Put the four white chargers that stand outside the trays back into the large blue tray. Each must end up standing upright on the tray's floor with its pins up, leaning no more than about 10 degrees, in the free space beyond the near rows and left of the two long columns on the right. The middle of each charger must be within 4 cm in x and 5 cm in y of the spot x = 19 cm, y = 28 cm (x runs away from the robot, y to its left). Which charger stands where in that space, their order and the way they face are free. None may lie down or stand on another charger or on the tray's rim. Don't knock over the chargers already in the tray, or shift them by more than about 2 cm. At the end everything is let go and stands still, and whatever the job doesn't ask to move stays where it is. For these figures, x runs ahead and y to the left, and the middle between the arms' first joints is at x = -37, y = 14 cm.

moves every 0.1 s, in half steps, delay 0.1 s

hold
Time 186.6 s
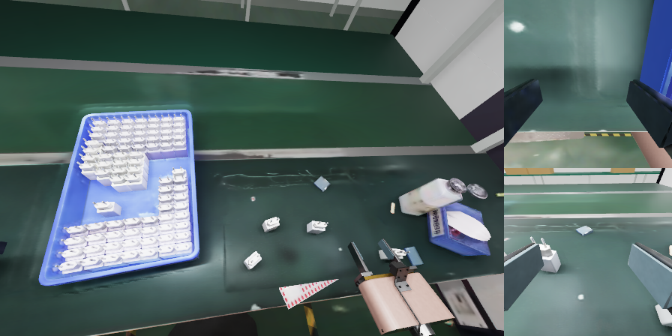C559 R587622273489535593599501511078e618598125 L381621267503600503599497514078e380602204

R500492504 L504498500
R515490506490490497500 L504498500
R532490506477480493500
R543488507473474491495
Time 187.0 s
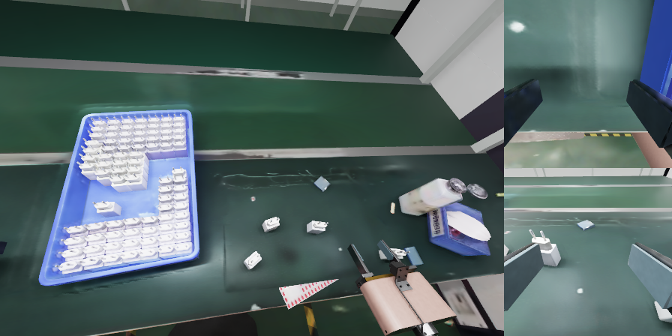C559 R590623273484544588598500518078e629595130 L381621267503600503599497514078e380602204

R546488505473472489495
R548490504473472489500
R550494504473474489500e625410580
R544496503481472492500e605398565
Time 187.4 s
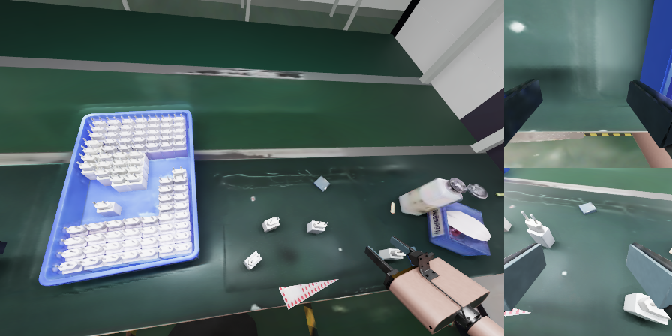C559 R599622273472562573593499537074e659579145 L381621267503600503599497514078e380602204

R538494503489468495500
R532498500493464495494
R528500499494464497494
R529502497496464500500
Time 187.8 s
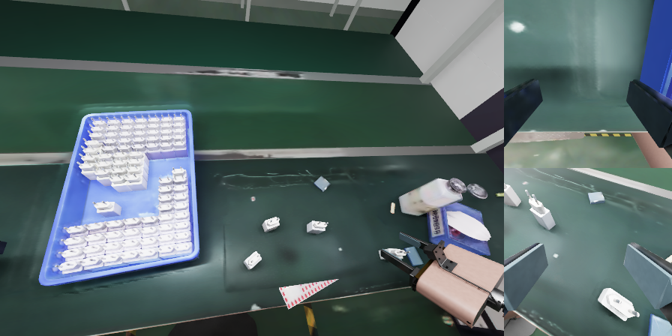C559 R606621273457567560580498561069e674562156 L381621267503600503599497514078e380602204

R526502499496464502500
R526500499496466502500
R526496501498466502500
R526496501498464500494
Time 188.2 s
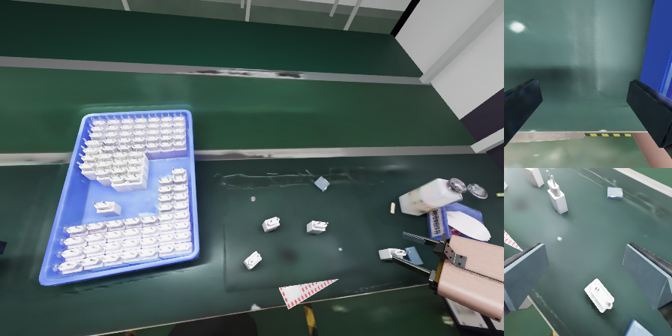C559 R611622272443569544560499580068e677559162 L381621267503600503599497514078e380602204

R526498501498462500494
R526498503498462500500
R528498503500464500500
R524496503500466500500
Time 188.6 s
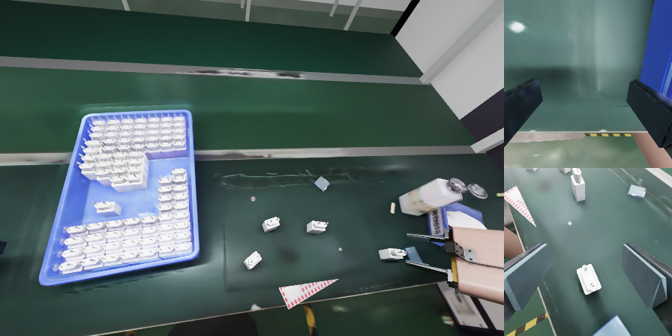C559 R617622271434571525534499594063e675564171 L381621267503600503599497514078e380602204

R520498502498472500500
R516498504500478500500
R507496505500488500500
R505496505500490500495
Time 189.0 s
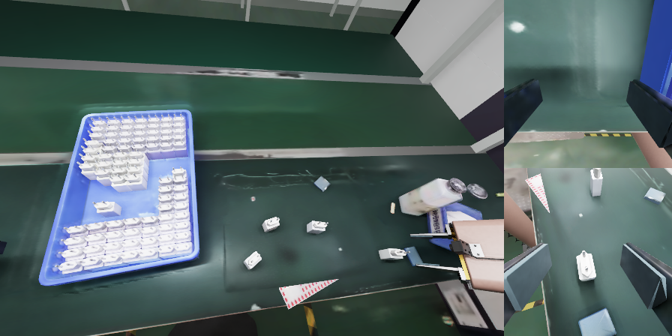C559 R620622270431571513519500598063e673569179 L381621267503600503599497514078e380602204

R508498501500486500495
R510500501500486500500
R510498503500484500500
R510498503500486500500
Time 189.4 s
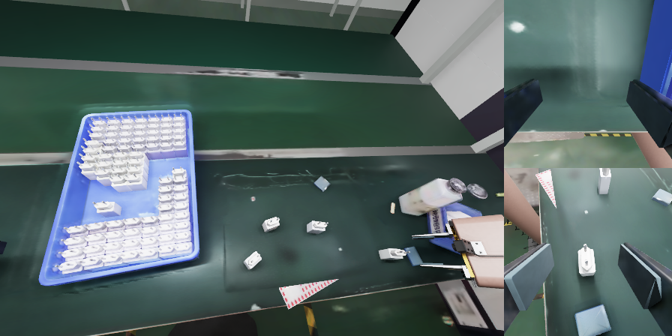C559 R622623270430571505508501600059e672571184 L381621267503600503599497514078e380602204

R503498504502492500500
hold
hold
hold
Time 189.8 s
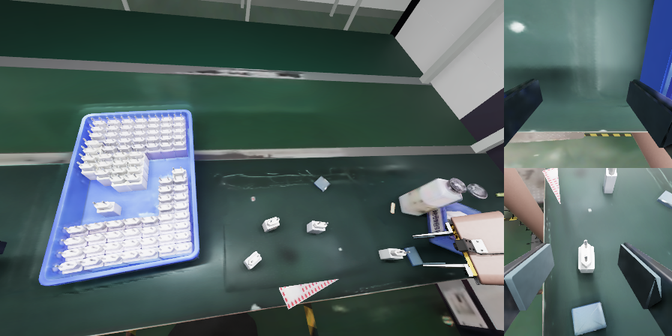C559 R623623270430571503504501600059e671573187 L381621267503600503599497514078e380602204

R488516503500500502475
R478530501500500502475
R476532501500500502491
R482526500
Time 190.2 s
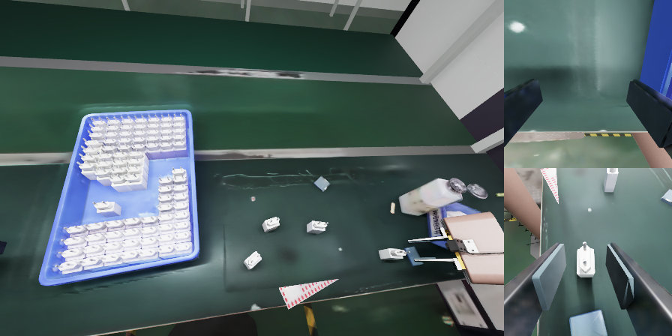C559 R620627270429571502504501600035e670575187 L381621267503600503599497514078e380602204

R486522500
R488518501
R490512501
R492510499500498500495
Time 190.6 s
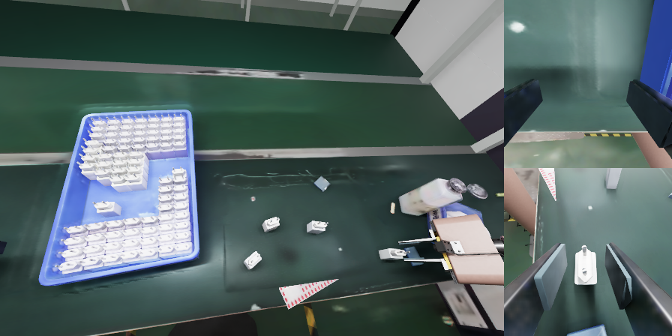C559 R618631270429570502504501600034e668577187 L381621267503600503599497514078e380602204

R494510499500498500495
R494512501
R494510501
R494510501
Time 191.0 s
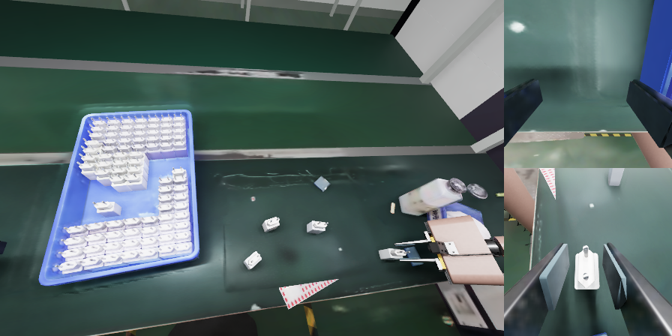C559 R616633270429571501503501600030e668578187 L381621267503600503599497514078e380602204

R496506502500500500470
R498502500500500500470
R500498500502500500487
R500500502502500500487
